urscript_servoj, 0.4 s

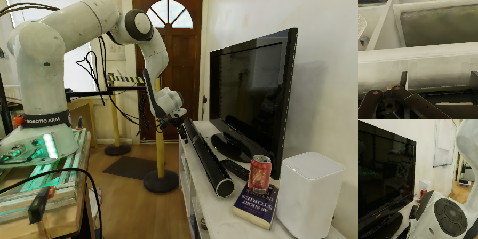R joints 24 58 -4 -98 -72 164 114, 613 236 20, 39 -17 -91, 39 92 -1, 84. Camera 167 -666 433, 39 88 -27, 92 -40 0
servoj([0.4142, 1.0116, -0.0611, -1.7086, -1.2548, 2.8608, 1.9953])
rq_move(10)

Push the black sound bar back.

servoj([0.3871, 1.0349, -0.0467, -1.6692, -1.2305, 2.8532, 1.9477])
rq_move(44)
